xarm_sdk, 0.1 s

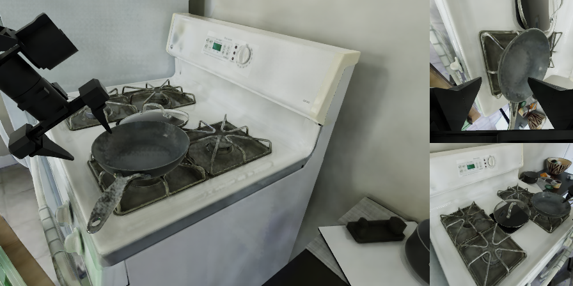R 275 -21 108, 50 -4 -87, 86 -13 50, 86. Camera 197 -517 394, 54 66 -52, 80 -60 6
arm.set_servo_cartesian([275.1, -20.6, 107.9, 150.1, -1.7, 82.1])
arm.set_gripper_position(850)

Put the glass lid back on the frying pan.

arm.set_servo_cartesian([291.7, -4.5, 130.0, 150.3, -5.4, 78.4])
arm.set_gripper_position(847)
